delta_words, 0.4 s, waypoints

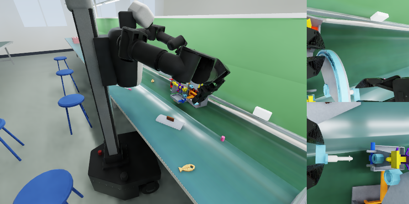R 298 509 841, -20 89 40, 90 1 43, 37. L 337 417 1014, 47 73 -49, -86 26 -45, 11. Camera 647, 0 51 86, 100 0 0

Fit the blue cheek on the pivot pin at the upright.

R tipaway 0 close 12 L left 10 down 70 near 30 tipnear 6 cw 3 tipright 2 close 11
